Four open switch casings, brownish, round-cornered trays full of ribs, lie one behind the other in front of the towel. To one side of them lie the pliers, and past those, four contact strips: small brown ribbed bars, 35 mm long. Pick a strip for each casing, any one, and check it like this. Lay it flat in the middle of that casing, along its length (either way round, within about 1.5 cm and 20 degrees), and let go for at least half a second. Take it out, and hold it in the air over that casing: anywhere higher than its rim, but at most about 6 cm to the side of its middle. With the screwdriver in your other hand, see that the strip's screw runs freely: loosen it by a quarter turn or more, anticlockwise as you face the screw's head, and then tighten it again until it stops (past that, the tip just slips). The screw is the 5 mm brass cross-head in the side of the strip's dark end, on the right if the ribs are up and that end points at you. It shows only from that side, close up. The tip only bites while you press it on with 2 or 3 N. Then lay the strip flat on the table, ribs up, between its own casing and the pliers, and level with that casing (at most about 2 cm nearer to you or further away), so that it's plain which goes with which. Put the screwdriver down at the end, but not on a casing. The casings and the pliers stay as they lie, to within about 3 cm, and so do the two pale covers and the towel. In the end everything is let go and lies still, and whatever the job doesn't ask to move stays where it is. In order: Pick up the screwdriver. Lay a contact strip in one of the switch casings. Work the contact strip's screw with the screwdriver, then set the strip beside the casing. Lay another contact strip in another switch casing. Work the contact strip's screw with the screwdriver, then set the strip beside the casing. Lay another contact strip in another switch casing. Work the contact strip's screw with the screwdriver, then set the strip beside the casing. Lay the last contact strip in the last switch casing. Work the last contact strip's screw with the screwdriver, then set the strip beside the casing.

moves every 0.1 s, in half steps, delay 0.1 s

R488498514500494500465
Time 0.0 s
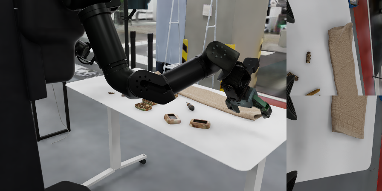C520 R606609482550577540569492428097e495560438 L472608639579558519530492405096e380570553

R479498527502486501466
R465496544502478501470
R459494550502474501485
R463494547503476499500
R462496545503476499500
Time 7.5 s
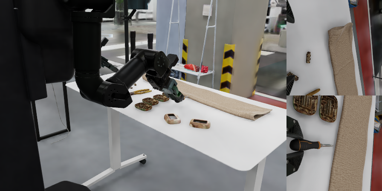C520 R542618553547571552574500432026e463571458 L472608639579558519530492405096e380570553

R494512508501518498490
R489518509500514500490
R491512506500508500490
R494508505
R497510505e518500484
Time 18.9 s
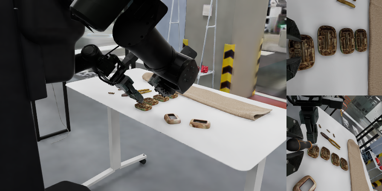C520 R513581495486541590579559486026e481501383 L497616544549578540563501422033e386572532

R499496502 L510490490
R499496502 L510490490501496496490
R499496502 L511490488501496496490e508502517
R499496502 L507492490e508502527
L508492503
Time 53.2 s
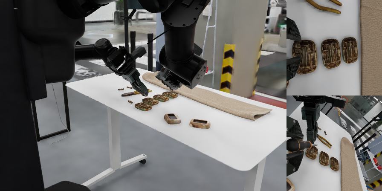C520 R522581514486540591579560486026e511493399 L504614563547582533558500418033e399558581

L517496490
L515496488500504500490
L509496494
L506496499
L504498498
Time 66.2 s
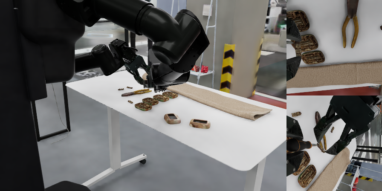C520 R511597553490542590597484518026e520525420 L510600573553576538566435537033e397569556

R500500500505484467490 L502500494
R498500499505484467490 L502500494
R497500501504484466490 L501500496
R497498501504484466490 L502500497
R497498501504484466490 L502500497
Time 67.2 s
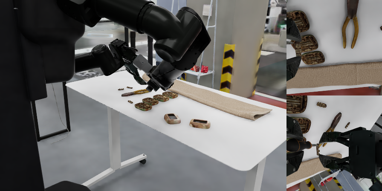C520 R513596553491540591559428538026e522524421 L510600573553576538566435538033e397569556

R496498499502486468490 L502498497
R496498499504484466490 L502498497
R493498500504484466490 L502498497
R494500498502490482490 L502498497
R492502497 L502498497
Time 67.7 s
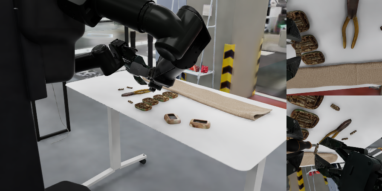C520 R513596554492540591535416540026e522523421 L510600573553576537566435538033e397569556

R492504497498506518490 L502498497
R492504497495512533490 L502498497
R491504499494514537490 L502498497
R489504498495514535490 L502498497
R489504498495514535490
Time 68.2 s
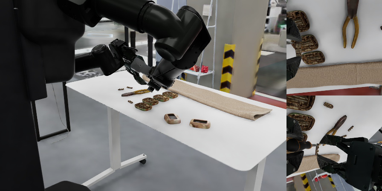C520 R513596553491541591559428538026e522523421 L510600573553576537566435537033e397569556

R489504498496514538490
R491504499496514538490
R490504500494514537490
R490502500494514537490
R490502500496514538490
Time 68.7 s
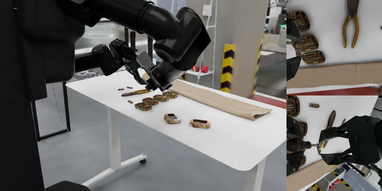C520 R512597553491542590584455530026e521524420 L510600572553576537566435537033e397569556

R490502500497514537490
R490500500497514537490
R490500500496514538490
R492500502494514537490
R492500502495514535490
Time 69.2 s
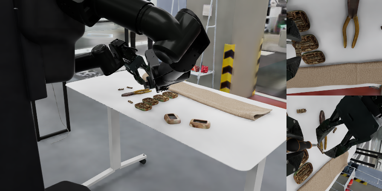C520 R511597552489542590598490516026e520525420 L510600572553576537566435537033e397569556

R492498502497514537490
R492498502496516538490
R492498502497516537490
R493498503495514535490
R493498503495514535490
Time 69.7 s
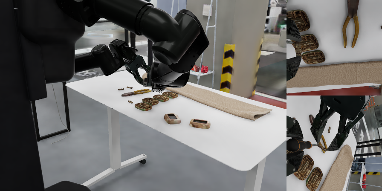C520 R510597552488542590598521503026e520525420 L510600572553576538566435537033e397569556

R493498503497516537490
R493498503497516537490
R496498502497514537490
R496496502494514537490
R498496503494516537490
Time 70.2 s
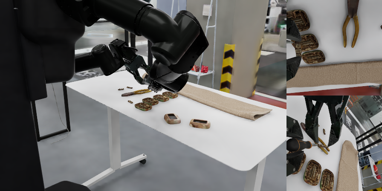C520 R509597552486541590584552489026e520526419 L510600573553576538566435537033e397569556

R498496503495516535490
R499498502495516535490
R499498502497516537490
R499498502498510521490
hold
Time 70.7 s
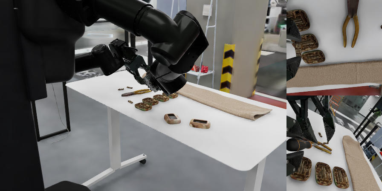C520 R508597552486541590564573477026e519526419 L510600573553576538566435537033e398569556

hold
hold
R498496503 L498504503
R498496503 L498504503
R498496503 L498504503
R498496503 L498504503
R498496503 L499502502
R499498502 L499502502
R497498501
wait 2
R500494493
R501490484
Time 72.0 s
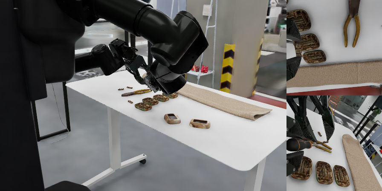C520 R508597552487541590564573476026e519526419 L511600572554576537566435537033e398569556

R503490481
R507498486
R515508481
R512506479
R514504476
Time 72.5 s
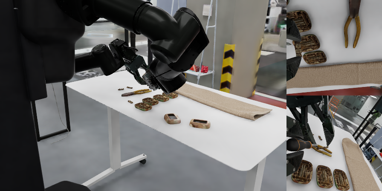C520 R507593550485539591563574478026e519523417 L511600572554576537566435537033e398569556

R514504476
R515508481
R513510487
R512510489
R512510489
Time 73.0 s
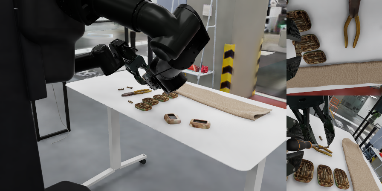C520 R507593548485539591563574478026e519522415 L511600572554576537566435537033e398569556

R511510491
R511510491
R510510492
R506508495
R504504498
hold
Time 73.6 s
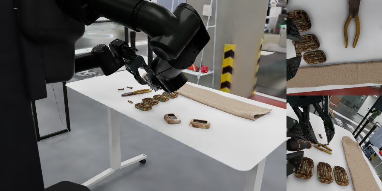C520 R509594547486541590564574477026e519521415 L511600572554576537566435537033e398569556

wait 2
R499504502
R496506502
R496504507
R492502512
R493502510
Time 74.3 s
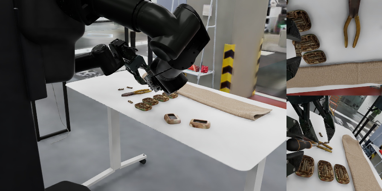C520 R509595548487541590563573476026e519522415 L511600572554576537566435537033e398569556

R496500507
R497498505
R495498504
R495496504
R495496504
R497498505
R498498503
hold
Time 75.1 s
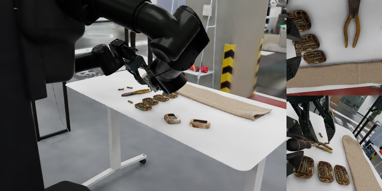C520 R508595549486541590563574476026e519523416 L511600572554576537566435537033e398569556

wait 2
R499500504
R498502506
R496504509
R498508513
R498506513
R498506511
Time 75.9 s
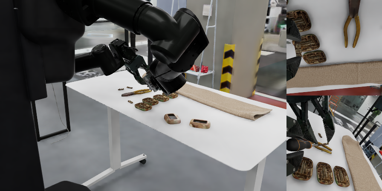C520 R508596551486541590564574476026e519525418 L511600572554576537566435537033e398569556

R496504509
R496502509
R497502505503492485490
R499504502504486469490
R499504502505486467490
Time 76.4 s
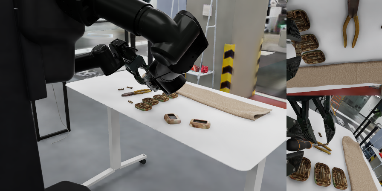C520 R508596552487541590575563482026e519526419 L510600572553576537566435537033e398569556

R499502502505486467490
R499502502504484466490
R499502502504484466490
R499500502505486467490
R499500502505486467490
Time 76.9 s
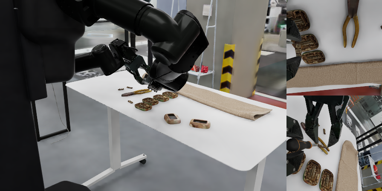C520 R509597552488542590593536496026e520525419 L510600573553576538566435537033e398569556

R499500502505484467490
R502500501504484466490
R499500502504486466490
R499500502505486467490
R499498502505484467490
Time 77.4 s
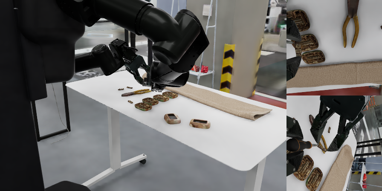C520 R510597552489542590599505510026e520525420 L510600573553576538566435537033e398569556

R499498502505484467490
R499498502505484467490
R499498502505484467490
R499498502504484466490
R498498503504486466490
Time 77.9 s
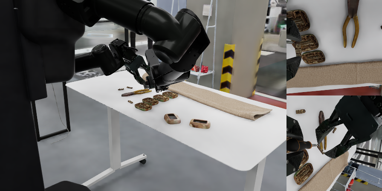C520 R511597553490542590594476522026e521525420 L510600573553576537566435537033e398569556

R496496502505486467490
R496496502505484467490
R496496502505484467490
R496496502505484467490
R496496502504484466490
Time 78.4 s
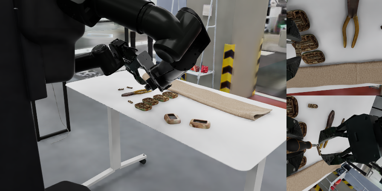C520 R512597553491541591576443533026e521524421 L510600573553576538566435537033e398569556

R496496502504484466490
R494496501505484467490
R494496501505484467490
R494498501502490482490
R492498502
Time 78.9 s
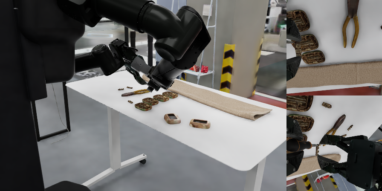C520 R513596553492541591555426538026e522523421 L510600573553576537566435537033e398569556

R492498502
R493498500
R493498500
R492500502
R492500502
R493498500
R493498500
R493500500
R493500500
R493498500
R493498500
R490500500499506516490
R488502499498512532490
R488502499496514538490
R490500500496514538490
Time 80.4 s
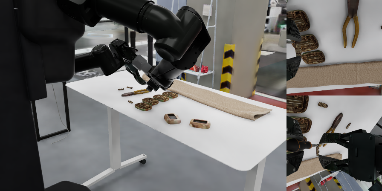C520 R512597553491541591573441534026e521523421 L510600572553576537566435537033e398569556

R490500500495514535490
R490500500495514535490
R490500500497514537490
R490500500497514537490
R490500500497514537490
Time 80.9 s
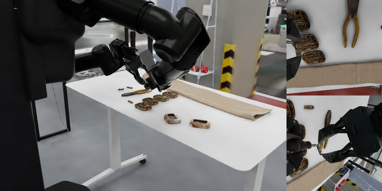C520 R511597552490542590591467525026e521524420 L510600572553576537566435537033e398569556

R490500500497514537490
R491500503497514537490
R491498503497514537490
R491498503497514537490
R491498503495514535490
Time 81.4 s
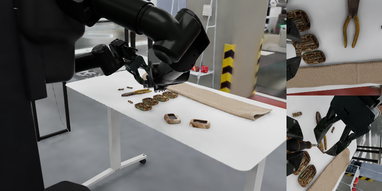C520 R510597552489542590599499512026e520525420 L510600572553576537566435537033e398569556

R491498503495514535490
R491496503497514537490
R491496503497514537490
R492498502497514537490
R492496504497514537490
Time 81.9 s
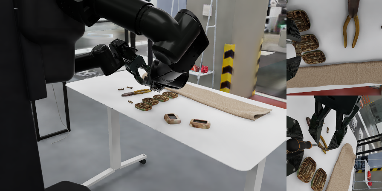C520 R509597552488542590595532498026e520525419 L510600572553576537566435537033e398569556

R492496504497514537490
R492496504495514535490
R493496503495516535490
R493496503497516537490
R493496503497514537490
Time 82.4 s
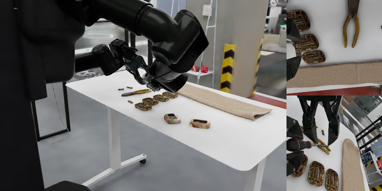C520 R508597552487541590578561483026e520525419 L510600572553576537566435537033e398569556

R495496504495514535490
R495496504495516535490
R495496504497516537490
R495496504497514537490
R498498503495514535490
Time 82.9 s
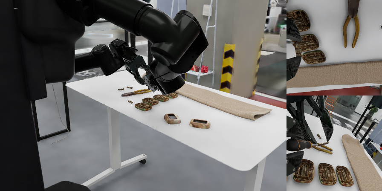C520 R507596552485540590547583471026e519526419 L510600572553576537566435537033e398569556

R498498503495516535490
R498498503498510521490
hold
hold
hold
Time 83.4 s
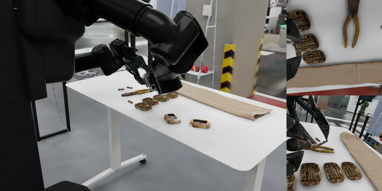C520 R507595553485540591536587467026e519526418 L510600572553576537566435537033e398569556

R502496494
R502494487
R502492482
R501494488 L497502505
R503494488 L496502509
R505494486 L496502509
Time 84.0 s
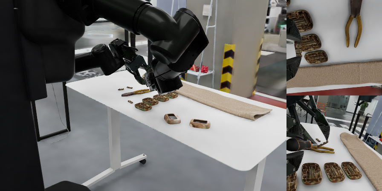C520 R507594550486540591535588467026e519524417 L511599571554576536566435537033e398569556

R504494483 L497502508
R502494482 L497502508
R502496487 L497502505
R503500492
R502500497
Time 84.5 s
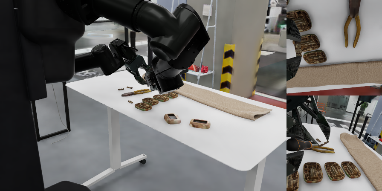C520 R508593548486540591535588467026e519522415 L511600572554576537566435537033e398569556

R502500497
R502500497
R502500497
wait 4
R504488473
R508476445
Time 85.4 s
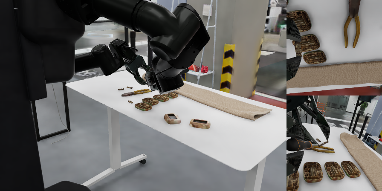C520 R508591546485539591535588468026e519520414 L510600572554576537566435537033e397569557

R511486459
R508498484499500497490 L499502502502506501490e499492526
R504498498501498496490 L497504501505512503490e494490537
R512498493500496493490 L498502503512522503490
R518496491501496491490 L497504501517530504490
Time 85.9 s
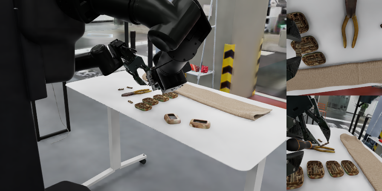C520 R510589540485539591538587469026e518514409 L509601572556575535572435526033e394567564

R524494490501498488490 L492510504518532505490
R522494489501496488490 L493508503517534507490
R521492490502496489490 L493508503517534507490
R526494491502496489490 L494506505518532505490
R523496491501496488490 L491508503518532505490
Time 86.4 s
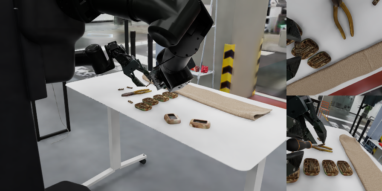C520 R514588537485539591546584471026e517512408 L507604573561574530578437496033e387562575

R524496490501496488490 L492508502517534507490
R521494490502496489490 L492508504517534507490
R524494490502498489490 L494506505518532505490
R524494490501498488490 L492508504518532505490
R526494491501496488490 L493510503515534506490
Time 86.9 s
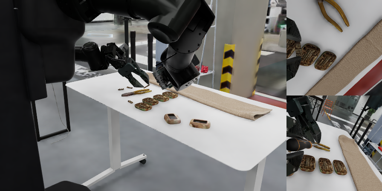C520 R519586535485540591555580474026e517509407 L505607574565573521574446460033e381554587

R523494491502496489490 L491510506517532507490
R524494490502496489490 L493508507518532505490e490476525
R524494490500496490490 L492510504518532505490e491476523
R526494491501498488490 L492508512517530507490
R523494491502498489490 L493508510517532507490
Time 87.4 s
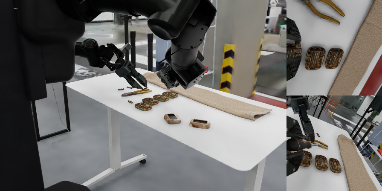C520 R523585532485540591562575477026e517507406 L503610575566574514562457435033e379548593

R522496489502496489490 L493508507518532505490
R522496489501496488490 L493510507518532505490
R524494490501496488490 L493510507517534507490
R523494491502496489490 L492510509519532508490
R524494490502498489490 L493510510518532505490
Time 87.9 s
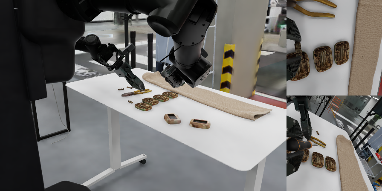C520 R527584530484539591569570481026e516505405 L500612576565576506541472413033e381541600

R524494490501498488490 L492510504518532505490
R524494490501496488490 L490510510519532508490
R523494491502496489490 L494508505517532507490
R524494490501496491490 L493508510518532505490e512490508
R524494490500496490490 L491512506517532507490e511492505
